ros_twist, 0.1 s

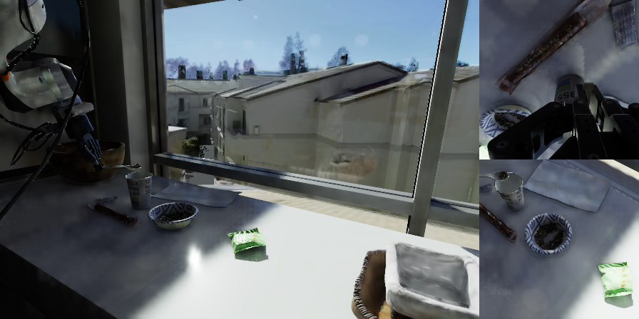R 542 375 147, 23 -27 -93, 75 66 0, 10. Camera 13 -473 395, 83 50 -23, 52 -86 2

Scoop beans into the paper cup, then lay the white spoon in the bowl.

twist: {linear: {x: -0.003, y: 0.007, z: 0.040}, angular: {x: 0.26, y: 0.20, z: 0.03}}
gripper: {position: 0.000}
